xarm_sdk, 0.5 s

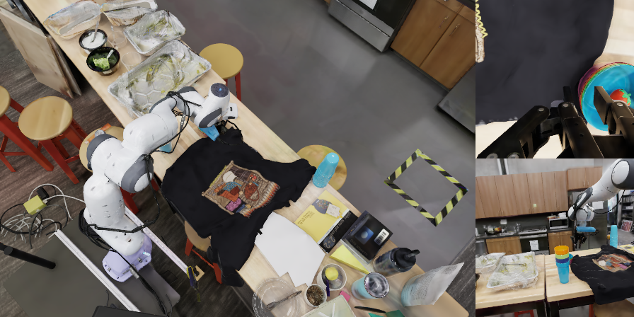R 596 49 151, 0 15 -99, 3 99 15, 29. Camera 19 -553 1449, 36 29 -89, 64 -77 1
arm.set_servo_cartesian([595.8, 49.0, 150.6, 171.2, -0.3, 178.1])
arm.set_gripper_position(275)

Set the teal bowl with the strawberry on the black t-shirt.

arm.set_servo_cartesian([637.0, 64.1, 130.6, 169.7, 0.1, 178.1])
arm.set_gripper_position(279)
